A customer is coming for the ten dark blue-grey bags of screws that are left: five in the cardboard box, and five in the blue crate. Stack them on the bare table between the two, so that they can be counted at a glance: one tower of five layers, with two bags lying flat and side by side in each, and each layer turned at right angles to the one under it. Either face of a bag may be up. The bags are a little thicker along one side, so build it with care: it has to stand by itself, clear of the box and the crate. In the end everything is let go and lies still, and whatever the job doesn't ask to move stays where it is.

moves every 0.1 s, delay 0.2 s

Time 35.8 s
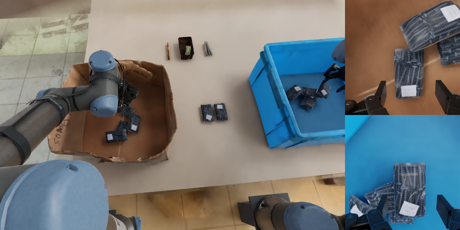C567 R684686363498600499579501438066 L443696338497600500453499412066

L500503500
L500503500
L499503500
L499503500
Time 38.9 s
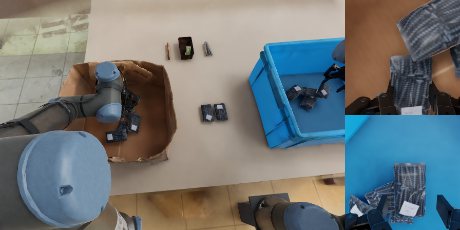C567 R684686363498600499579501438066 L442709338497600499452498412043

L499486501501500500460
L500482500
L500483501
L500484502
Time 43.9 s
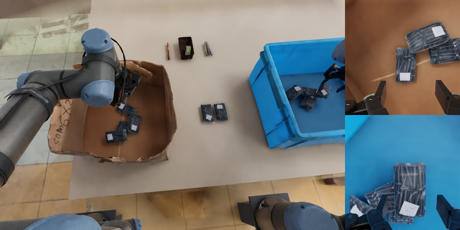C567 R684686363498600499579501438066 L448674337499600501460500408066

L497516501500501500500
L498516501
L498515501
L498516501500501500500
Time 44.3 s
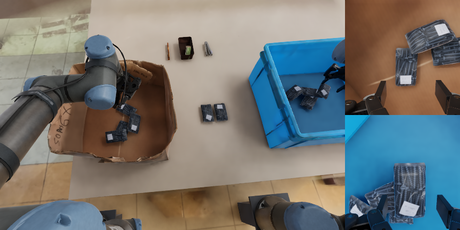C567 R684686363498600499579501438066 L447680337498600501458500409066

L498516501
L498516501500502500500
L498514501
L498513501
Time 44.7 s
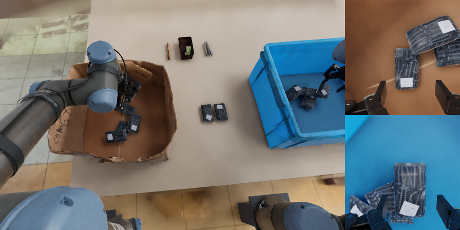C567 R684686363498600499579501438066 L447685338498600501457500410066

L498512501
L499510501500501501500
L499509500
L499509500
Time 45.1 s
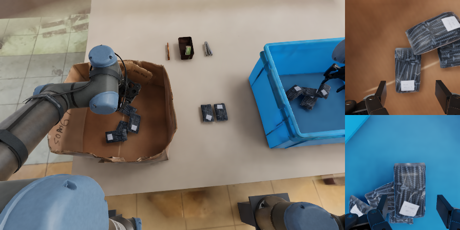C567 R684686363498600499579501438066 L446690338498600501456500410066

L500506499
L500505500
L499505500
L499506500
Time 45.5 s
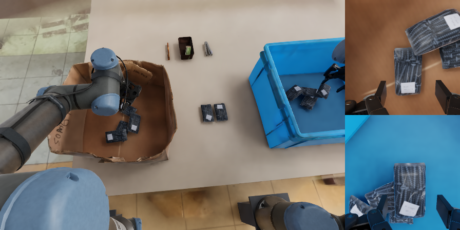C567 R684686363498600499579501438066 L446693338498600501456500410066

L499506500
L500505500500501500500
L499505500
L499505500
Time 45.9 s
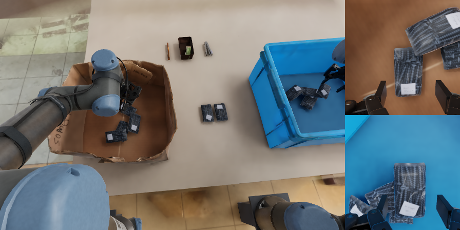C567 R684686363498600499579501438066 L445694339498600501455500410066

L499505500
L500504500
L500503500
L500503500
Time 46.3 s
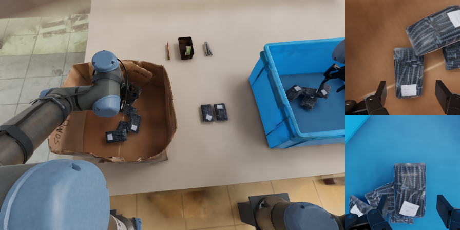C567 R684686363498600499579501438066 L445696339498600501455500411066

L500503499
L500504499
L500504500
L499504500
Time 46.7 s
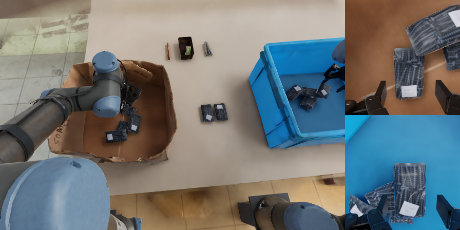C567 R684686363498600499579501438066 L445697339498600501455500411066

L499503500
L499503500
L500503500
L500502500500501500500
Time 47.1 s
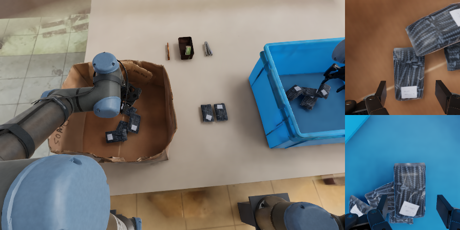C567 R684686363498600499579501438066 L445698339498600501455500411066

hold
hold
hold
hold
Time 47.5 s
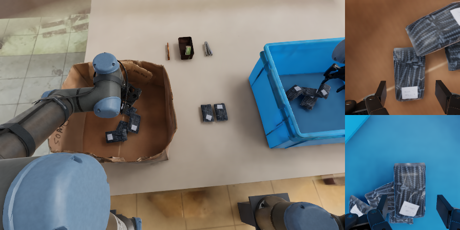C567 R684686363498600499579501438066 L445698339498600501454500411066

L501507499
L501513499498500500500
L501513499
L501512500
L500513500
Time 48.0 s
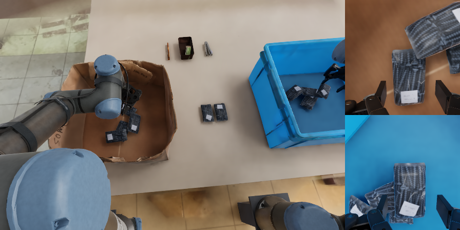C567 R684686363498600499579501438066 L445701339498600500454499411066

L500517500
L500517500
L500514500
L500510500
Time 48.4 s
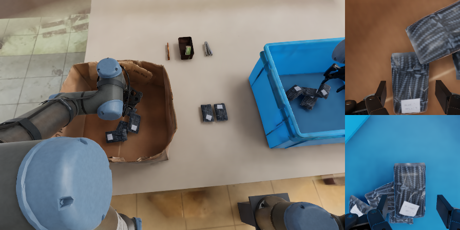C567 R684686363498600499579501438066 L445706339498600499454498411066

L500507500
L500502500500500500488
L500499499500500500488
L500500500500500500489
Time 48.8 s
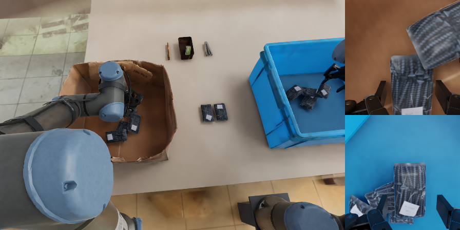C567 R684686363498600499579501438066 L445710339498600500454499411065

L500500500
hold
L500499499
hold
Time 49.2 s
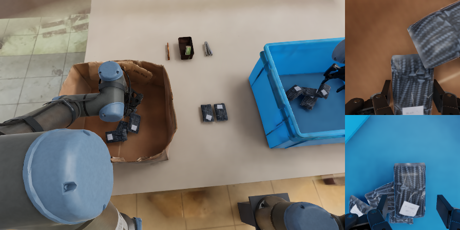C567 R684686363498600499579501438066 L445710339498600500454499411054

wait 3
L500497500
L499495499
L499496500500500500460
L500498500500500500460
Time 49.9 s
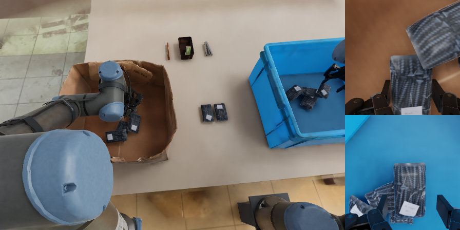C567 R684686363498600499579501438066 L445709339498600499454498411054

L500500500500500500460
L500500500500500500460
L500500500500500500460
L500500500500500500460
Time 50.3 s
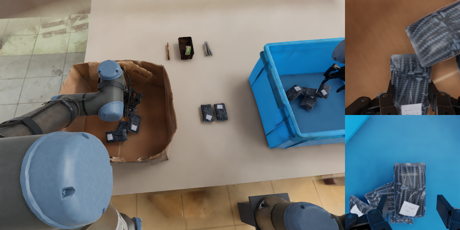C567 R684686363498600499579501438066 L445708339498600499454498411042

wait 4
L496499501
L492498502
L489497503
L490496503
L494491502
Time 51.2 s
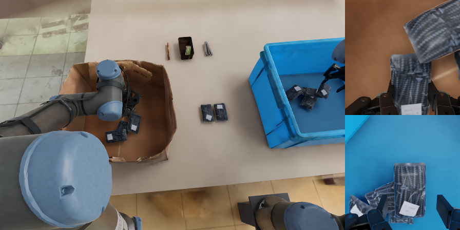C567 R684686363498600499579501438066 L444708339498600499454498411042

L498486501
L501483501
L501483501
L501483501
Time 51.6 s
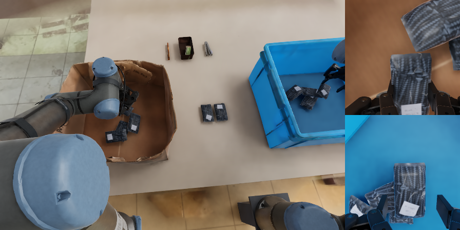C567 R684686363498600499579501438066 L441705339498600499454498411042

L501488501
L501494501
hold
hold
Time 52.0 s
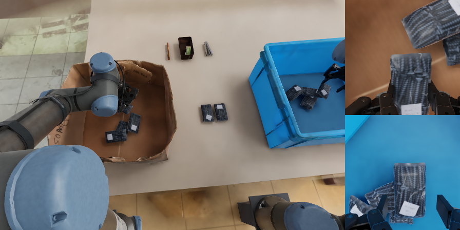C567 R684686363498600499579501438066 L442700339498600499454498411042

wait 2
L501493501
L504476503500498499490
L509450505500496499490
L514426504501493499490
L517409498501493499490
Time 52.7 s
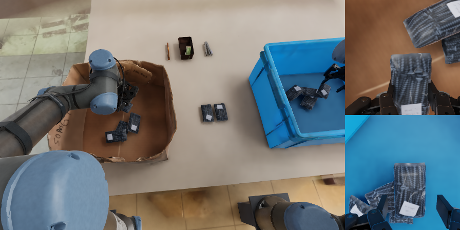C567 R684686363498600499579501438066 L442697340498600499455498411042

L519401489500492499490
L519400481500493498490
L518409474500493499490
L514426474501494499490
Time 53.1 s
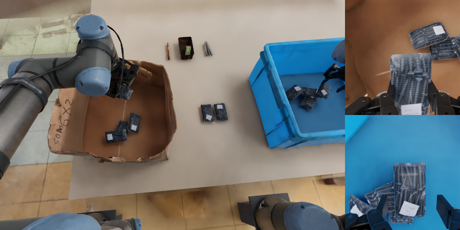C567 R684686363498600499579501438066 L448667339499600500463499407042

L510453481500496499490
L504479491
L501496497
hold
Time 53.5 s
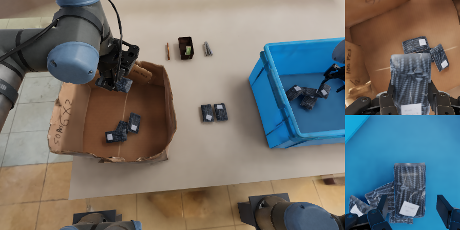C567 R684686363498600499579501438066 L453638331500600500470500405042

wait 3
L505500502
L518499507500498500490
L538497512500496500490
L558497515500494499490
L575497515500493499490
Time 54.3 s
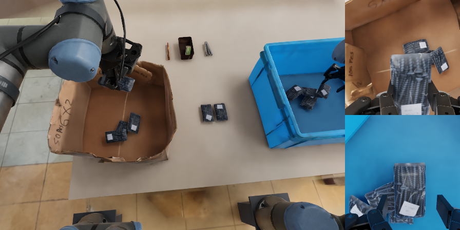C567 R684686363498600499579501438066 L457637332501600500472500404042

L587499512500492499490
L595500507500491499490
L596502500500491498490
L593503495500492498490
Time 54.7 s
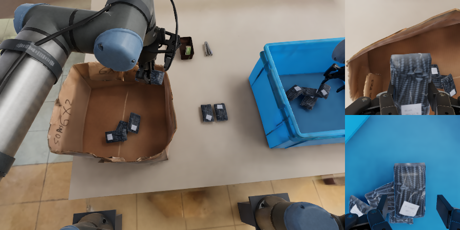C567 R684686363498600499579501438066 L480635337502600500479501402042

L582504491500493499490
L565504490500494499490
L541503491499496499490
L519501496
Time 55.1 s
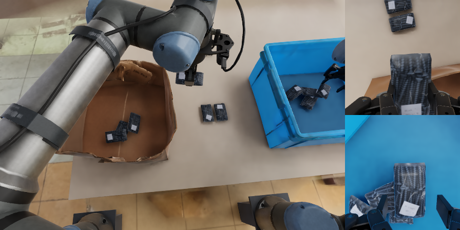C567 R684686363498600499579501438066 L517636335504600501490501400042

L505500499
hold
hold
hold
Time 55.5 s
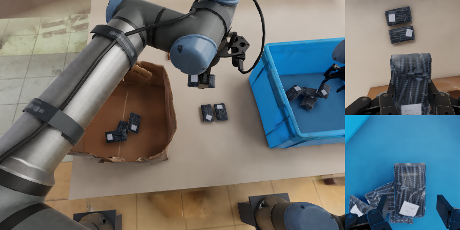C567 R684686363498600499579501438066 L524637334505600500493501400042

L507512505
L523543516500496500490
L544583528500493499490
L557615530500489499490
L559626522499489498490
L550615511499490498490
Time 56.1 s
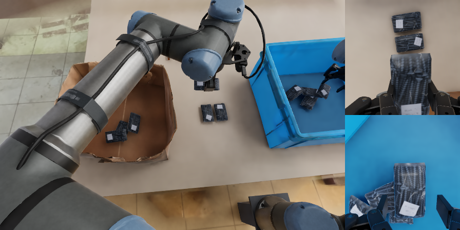C567 R684686363498600499579501438066 L534656341506600501499501400042

L532581503499494499490
L514538500
L503511499
L501501500
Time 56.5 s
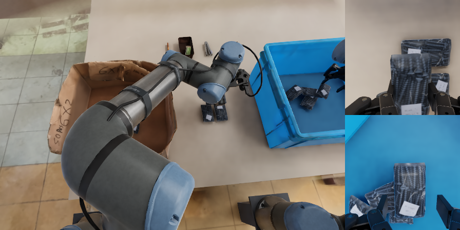C567 R684686363498600499579501438066 L550692345507600501509500400042

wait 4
R499506500 L500500500501500500490
R499512500500500499500 L500501501502500500490
R499517500 L500507500
R500518500 L500511500
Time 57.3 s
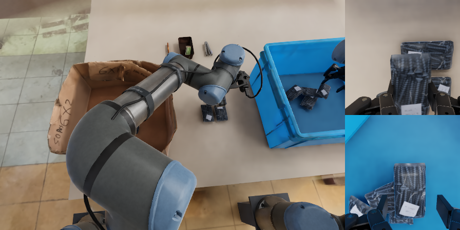C567 R684687363498600499579501438066 L550694345507600501510500400042

R500517500 L500516499
R499517500 L499517500
R499515500 L499515500
R499512499 L499512500
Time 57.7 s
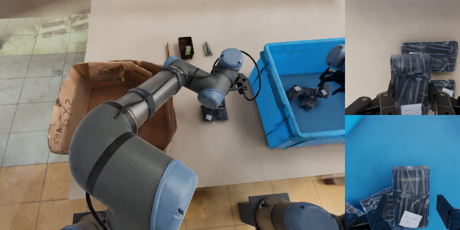C567 R684693363499600499579500438066 L550697346507600502510502400042

R500508499 L499509500
R500503500500500500489 L500505500
R500500500500500500489 L499503500
R500498500500500500460 L499502500500500501514
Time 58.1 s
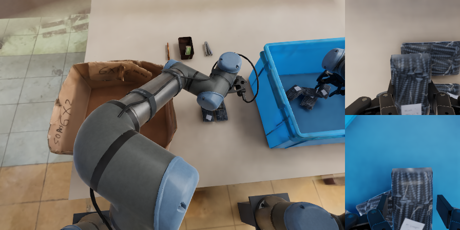C567 R684697363499600499579500438065 L550701346507600502510502400042

R500497500500500500460 L499501500500500501508
R500497500500500500460 L500501500500500500508
R500497501500500500460
R500492501500500500460 L500495499
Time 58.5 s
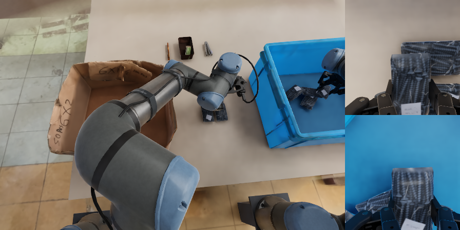C567 R684697363499600499579500438043 L550702346506600502510502400048

R500486501500500500460 L499488500
R500482501 L499483500
R501482501 L500481501
R501487501 L500487500
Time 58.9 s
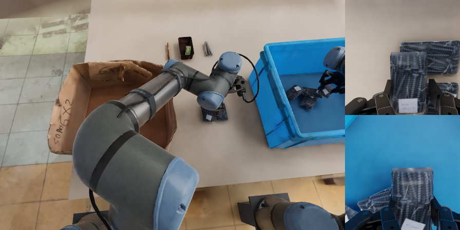C567 R684694363499600499579500438043 L550700345507600502510501400049

R500489501 L500489501500500500516
R500489501 L500490500500500500516
R500491501 L500491501500500500516
R500495501 L500495500
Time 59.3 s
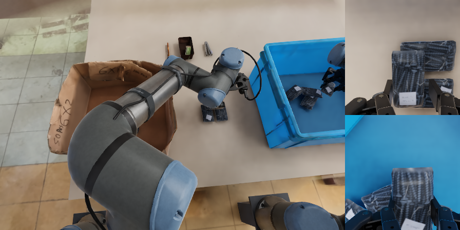C567 R684690363499600498579500438043 L550695345507600502510501400056

R500498501 L500498501
R500498501
hold
hold
hold
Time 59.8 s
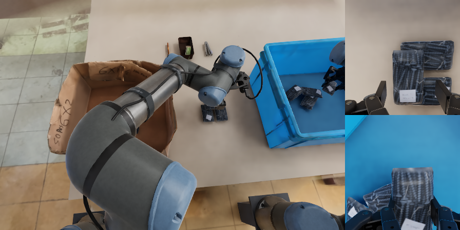C567 R684688363499600499579500438043 L550694345507600502510501400065

hold
L493491500
L474471501500499501500
L447443499500499502500
L422421493500498503500
L406410481500499503500
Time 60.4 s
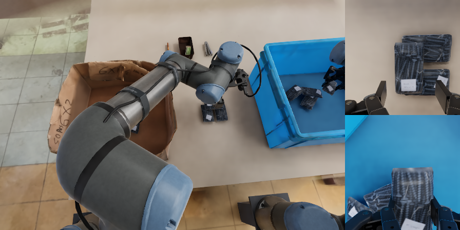C567 R684688363499600499579500438043 L545687346506600502510501401065

L400410469500498503500
L404418459
L416433455500498502500
L435452458
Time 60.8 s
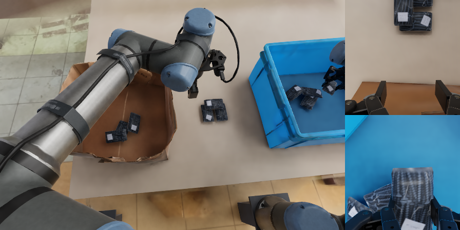C567 R684688363499600499579500438043 L512655338503600502512502401065

L459472470499499502500
L483488486
L496498496
hold
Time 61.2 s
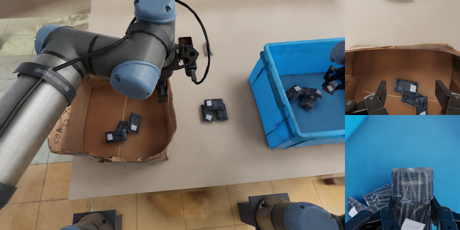C567 R684688363499600499579500438043 L490638324501600502513502401065

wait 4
L496507501500500501500
L483523503501499504500
L465545505502499508500
L447564503502498512500
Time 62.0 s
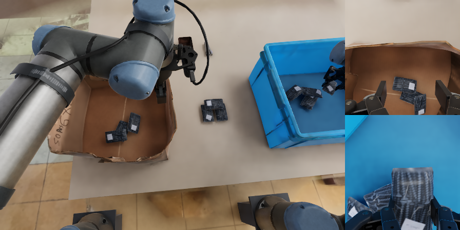C567 R684688363499600499579500438043 L489639324499600502514502401065

L435575497502498515500
L426580487502497517500
L422579475501497519500
L423572465501497519500
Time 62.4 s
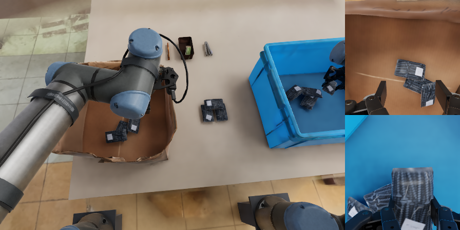C567 R684688363499600499579500438043 L469663323484599504515506401065

L430561459500498517500
L441548457499498515500
L455534462499498511500
L472520474499499507500
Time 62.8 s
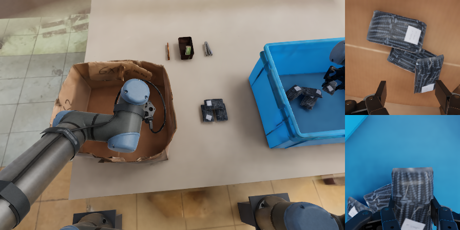C567 R684688363499600499579500438043 L443688310462592503517510402065

L487508489500499503500
L497501498
hold
hold
